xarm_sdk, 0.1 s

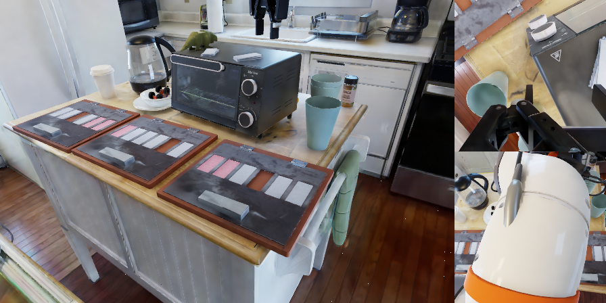R 699 -236 282, -1 0 -100, 55 84 -1, 66. Camera 1 -567 410, 71 47 -52, 54 -84 -3
arm.set_servo_cartesian([698.8, -236.1, 282.0, -179.6, -0.3, 146.7])
arm.set_gripper_position(640)

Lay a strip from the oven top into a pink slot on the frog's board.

arm.set_servo_cartesian([708.0, -215.4, 282.1, -180.0, -0.2, 147.8])
arm.set_gripper_position(637)
